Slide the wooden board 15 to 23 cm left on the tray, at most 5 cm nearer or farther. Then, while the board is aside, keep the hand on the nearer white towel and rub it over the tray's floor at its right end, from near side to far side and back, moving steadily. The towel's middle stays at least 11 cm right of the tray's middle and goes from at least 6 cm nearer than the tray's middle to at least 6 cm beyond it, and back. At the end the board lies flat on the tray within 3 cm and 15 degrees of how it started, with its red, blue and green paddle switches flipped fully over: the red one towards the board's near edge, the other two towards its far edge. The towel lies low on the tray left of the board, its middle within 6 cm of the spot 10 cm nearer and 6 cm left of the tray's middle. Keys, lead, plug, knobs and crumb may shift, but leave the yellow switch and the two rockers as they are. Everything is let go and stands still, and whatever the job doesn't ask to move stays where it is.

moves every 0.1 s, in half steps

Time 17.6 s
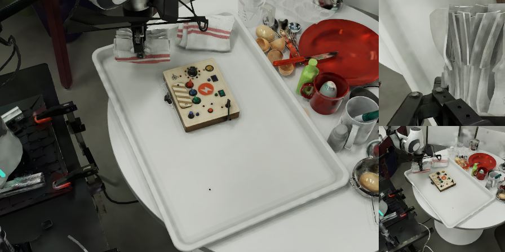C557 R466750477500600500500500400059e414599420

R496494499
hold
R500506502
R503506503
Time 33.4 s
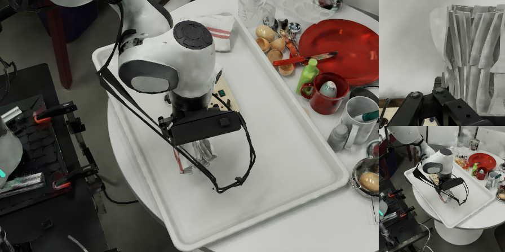C557 R498745401498600500404498472059e418596398

R440470566501508496490
R434470575501508496490
R444470561501506496490
R442470564501508496490
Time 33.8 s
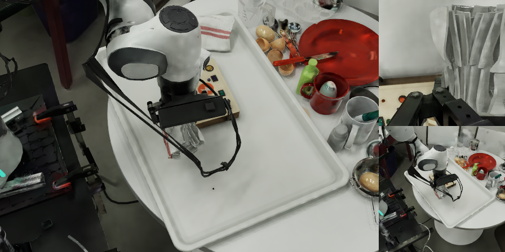C557 R491744411498600500403498475059e414594400

R440470566499508496490
R434472573499510496490
R445472561501508496490
R444476561501508494490
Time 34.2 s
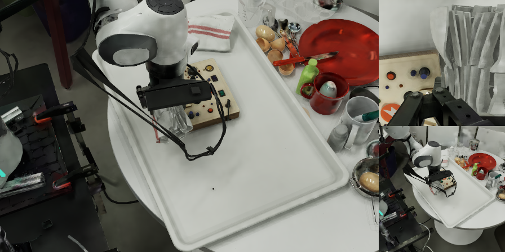C557 R485744421498600500402498478059e411593402

R442480562501508494490
R437484569501508496490
R439508568501508496490
R445528561501506496490
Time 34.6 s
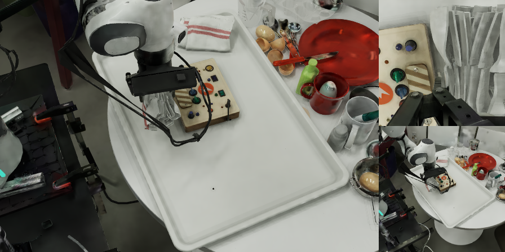C557 R478746431499600500402499481059e410593404

R457530540499506496490
R472550520
R483558508
R490560502
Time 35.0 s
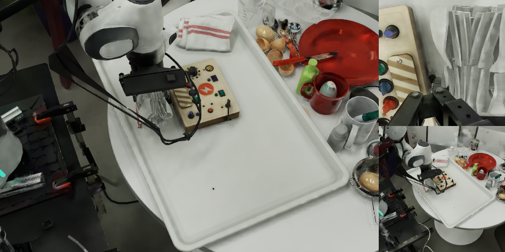C557 R474752435499600500402499482059e414595407

R494552501
R498542502500502498519
R503530503500502498519
R505522503500502498519
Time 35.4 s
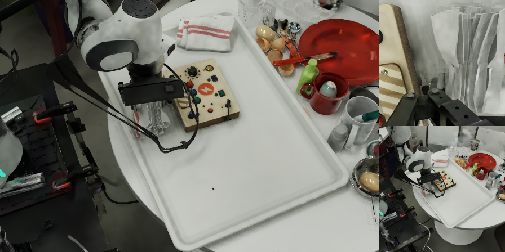C557 R472761435499600500402499482070e422600410

R504516501500502498512
R504510501
R504510501
R504510499
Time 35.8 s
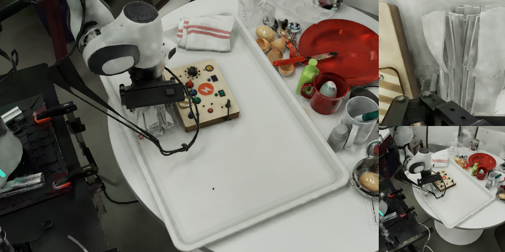C557 R473765435499600500402499482077e425602412

R502510500
R502506500
hold
R502494498
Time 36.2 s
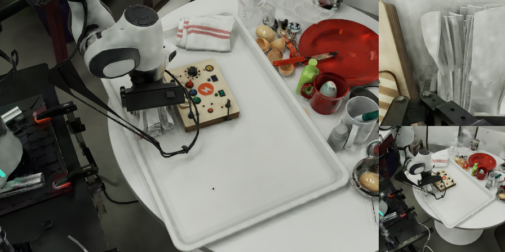C557 R473767436499600500402499482077e427603412

R502492498
R502490498
R502490498
R501490496
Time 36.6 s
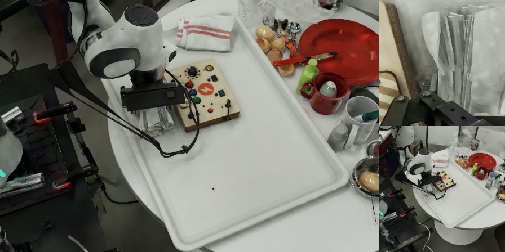C557 R473767436499600500401499483077e427603413

R501490496
R499490496
R498490498
R498492498
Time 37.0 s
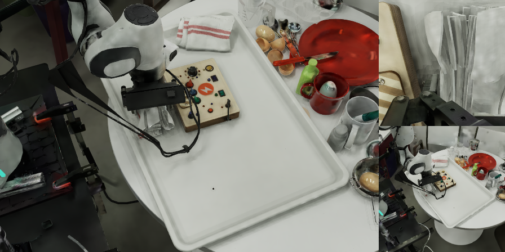C557 R474766436500600500401500483077e427603413

R495494497
R493496497
R495498497
R496500499
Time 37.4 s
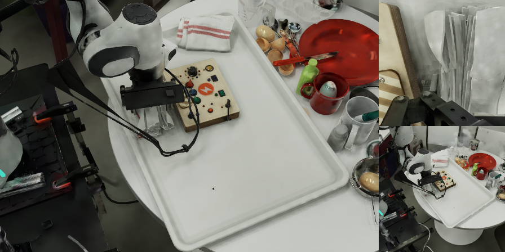C557 R473765435500600500401500483077e426603413

hold
hold
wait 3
R500500500500498500507
R500498500500498500507
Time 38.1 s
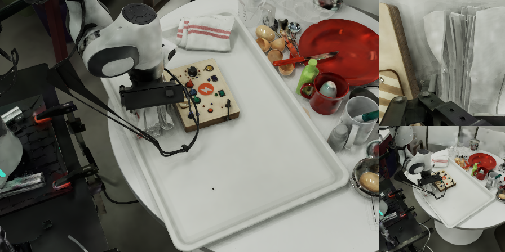C557 R473765435500600500401500483082e425602412

R500482500500500500505
R500464500
R500436500
R500414500
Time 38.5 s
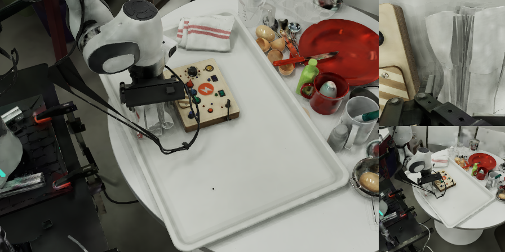C557 R474762435500600499401499483084e422600411

R498390498502498500500
R496378499502496500500
R503370512502494500500
R513370522502490500500
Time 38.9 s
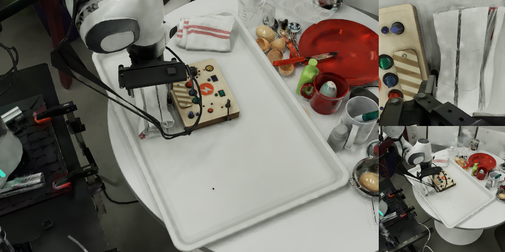C557 R474748436499600499402499482084e410593406

R532400542502490500500
R547430559504488499500
R557460568504490499500
R563488576502490502500
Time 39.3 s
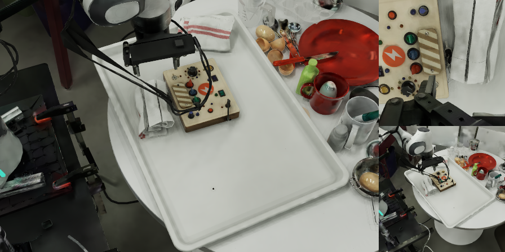C557 R480733443502600499402502478084e401590403

R569504583503490503500
R575514590501490504500
R561520575501492506500
R563524576501492506500
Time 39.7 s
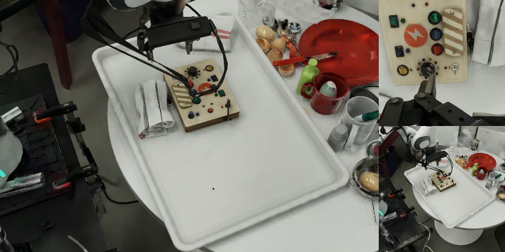C557 R487731452502600499403501474084e407592407

R568522578501492504500
R571520583501490504500
R561518573501492504500
R556524570501494504500
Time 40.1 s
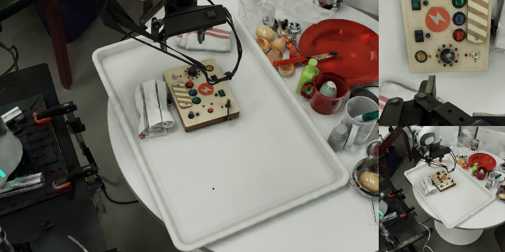C557 R495732461501600500404501471084e414596411

R552528561500494502500
R547530557
R542530552
R535530548501496504500
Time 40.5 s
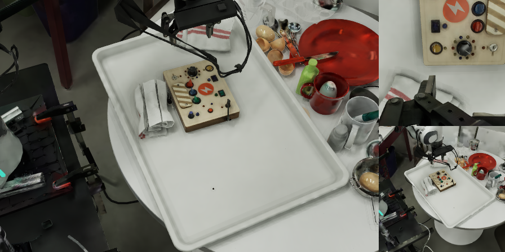C557 R500733467501600499405501468084e419599414

R529526539
R521528530
R518530525
R513534522
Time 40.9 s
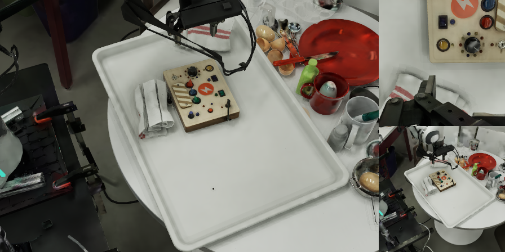C557 R503735469501600499405500468084e422601416

R513536522
R513538524
R513532524
R513526522
